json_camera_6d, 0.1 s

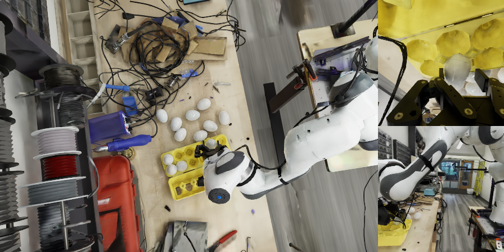R 90 73 1217, -1 -43 90, -100 0 -1, 56. Camera 1263, 0 -16 -99
{"arm": {"position": [0.090, 0.073, 1.217], "rotation": [-0.009, 0.902, 0.431, -1.000, -0.003, -0.015], "gripper": 0.056}}

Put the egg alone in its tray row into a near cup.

{"arm": {"position": [0.092, 0.072, 1.217], "rotation": [-0.009, 0.902, 0.432, -1.000, -0.004, -0.012], "gripper": 0.056}}
